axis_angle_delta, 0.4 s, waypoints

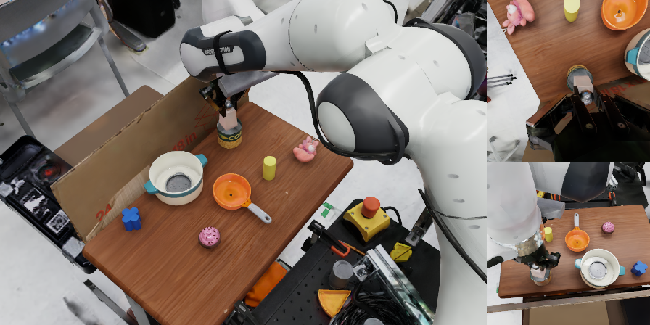R 683 -155 117, 0 -1 -100, 22 97 -1, 29. Camera 89 405 954, 43 -44 -79, -72 -70 0

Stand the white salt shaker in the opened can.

position: -0.1 0.0 -1.2; rotation: 0.68 0.73 0.03 0.3; gripper: 0.0
